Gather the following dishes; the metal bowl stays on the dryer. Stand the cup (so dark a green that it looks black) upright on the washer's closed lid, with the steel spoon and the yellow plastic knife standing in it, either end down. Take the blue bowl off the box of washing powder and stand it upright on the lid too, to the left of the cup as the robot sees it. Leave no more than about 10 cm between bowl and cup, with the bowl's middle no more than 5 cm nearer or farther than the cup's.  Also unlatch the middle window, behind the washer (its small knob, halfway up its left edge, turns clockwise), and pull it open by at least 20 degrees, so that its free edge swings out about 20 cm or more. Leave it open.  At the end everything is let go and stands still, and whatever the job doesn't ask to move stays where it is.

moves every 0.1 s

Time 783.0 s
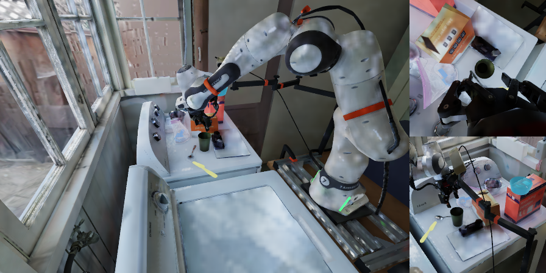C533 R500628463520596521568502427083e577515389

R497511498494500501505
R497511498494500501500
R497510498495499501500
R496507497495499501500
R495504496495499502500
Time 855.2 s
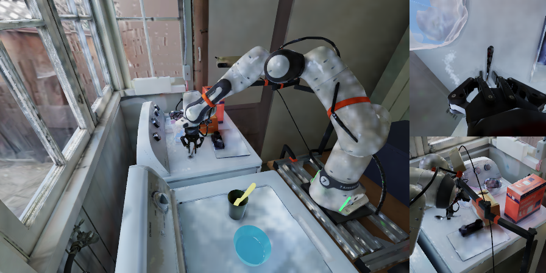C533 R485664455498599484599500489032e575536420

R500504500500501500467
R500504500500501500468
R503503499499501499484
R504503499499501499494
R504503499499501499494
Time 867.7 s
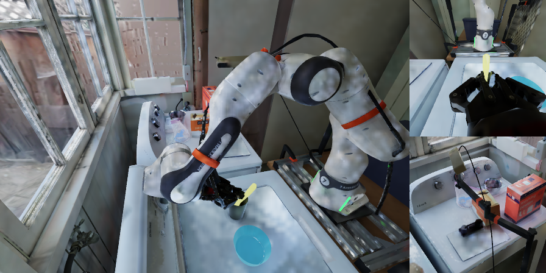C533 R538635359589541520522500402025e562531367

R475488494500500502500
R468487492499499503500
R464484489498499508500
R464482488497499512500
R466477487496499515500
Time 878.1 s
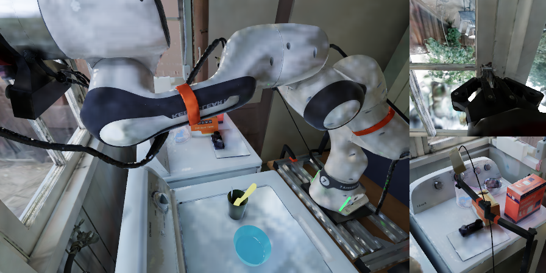C533 R404500303402500478522500402017e565533351

R500500500499500500483
R500500501499500500484
R501500500499500500488
R501500500499500500488
R501500500499500500488
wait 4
R501500500492499498490
R501500500484499497490
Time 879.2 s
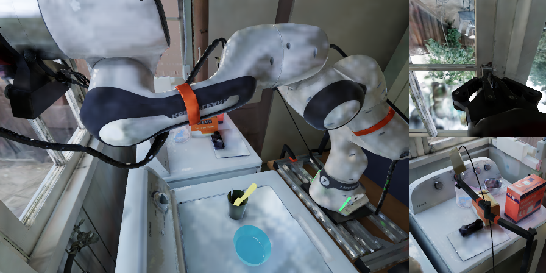C533 R404500303402501478522497403012e565533351

R502500500477499495490
R502500501474499495490
R503500501473500494490
R503500501473500494490
R503500501474500494490
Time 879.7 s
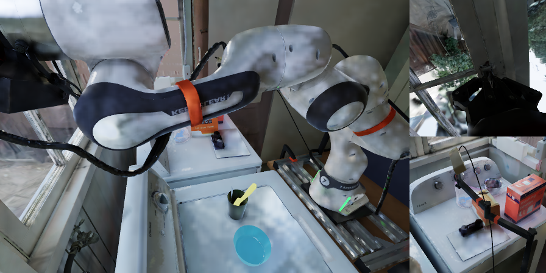C533 R404500303403500477521464409012e565533350

R503500501474500494490
R502500501473500494490
R502500500473500494490
R502500500473500494490
R502500500473500494490
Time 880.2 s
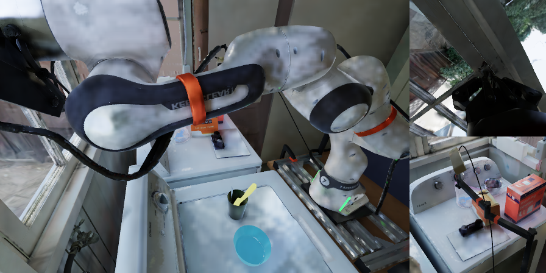C533 R404500304403500477517434427012e566533348

R502500500473500494490
R502499500473500494490
R502499500474500494490
R501499500474500494490
R501499500473500494490
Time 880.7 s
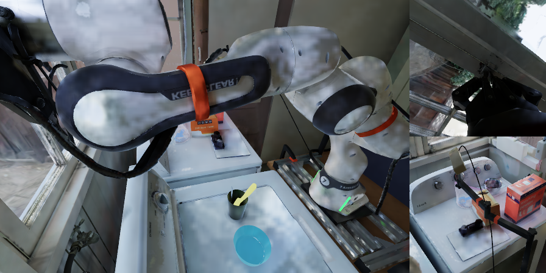C533 R404500304403500477511414450012e566533347

R501499500473500494490
R502499500481500496490
R502499500489500498490
R504499501495500499490
R505499501
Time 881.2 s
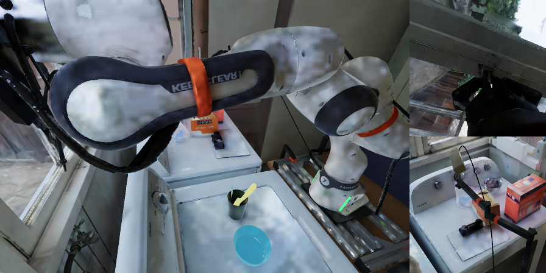C533 R405500304403500477507405470012e567533346

R509499502498499500490
R513499503498498500490
R518500505499497499490
R522500506501496498490
R526500508502495498490
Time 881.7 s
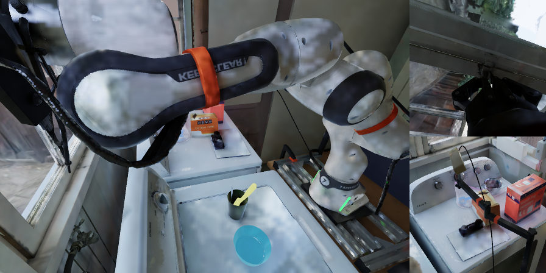C533 R407500305403498475509404475012e569528349

R530500510503494498490
R533500511504494498490
R535500512505494499490
R536500514506494499490
R536500514506494499490
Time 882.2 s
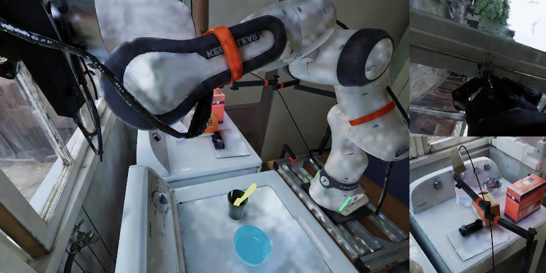C533 R415501307405498468510403476012e574518360

R536500515505495499490
R536499516504495499490
R536499517503495499490
R536499517503495499490
R536499518503495500490
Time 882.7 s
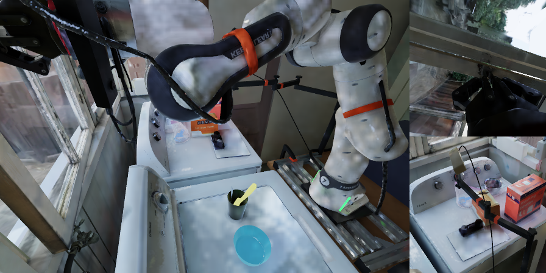C533 R424501311408499461512404475012e579511373

R535499518503495500490
R535498519502495500490
R534498519502495500490
R533498519502496500490
R533498520503496500490
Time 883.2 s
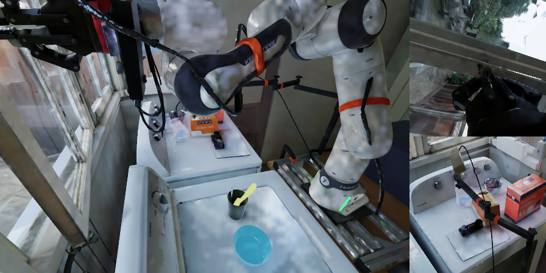C533 R432501315411499455513404476012e584508384

R532498520503496500490
R531497520503496500490
R530497520502496500490
R528497519502496501490
R527497519501495501490
